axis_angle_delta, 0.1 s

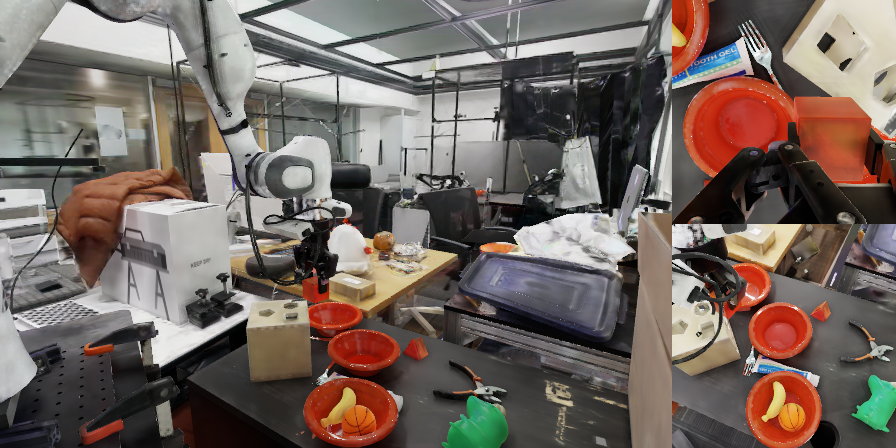R 572 101 206, -1 1 -100, -13 99 1, 46. Camera 153 -585 525, 56 80 -21, 82 -58 -2

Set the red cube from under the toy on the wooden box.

position: -4.7 1.6 1.5; rotation: -0.18 -0.01 0.98 3.8; gripper: 0.6
